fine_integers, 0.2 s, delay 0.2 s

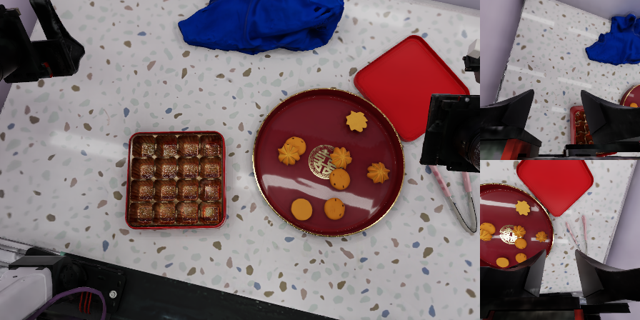R 360 -268 189, 54 -8 -84, 12 -98 18, 57. L 360 367 218, 77 8 -63, 22 -96 15, 89. Camera 145 19 735, 21 4 -98, 22 -97 1
35999,-26766,18857,28768,2531,8377,5739,35974,36690,21809,27699,4126,13319,8920

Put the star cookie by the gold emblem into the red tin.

35995,-21815,15463,29771,5316,5331,5834,37204,41838,22056,29686,3325,12149,8920
